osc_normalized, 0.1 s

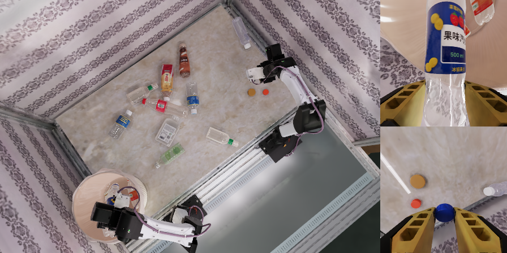R 304 -406 112, 25 2 -97, 90 -38 23, 29. L 165 503 331, 7 54 -84, -72 -56 -42, 53. Camera 148 148 1368, 12 -9 -99, -61 -80 0

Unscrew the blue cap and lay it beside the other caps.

[-0.001, -0.015, -0.019, -0.011, 0.005, -0.005, 1.00, 0.019, 0.002, -0.050, -0.027, 0.025, -0.007, 0.73]
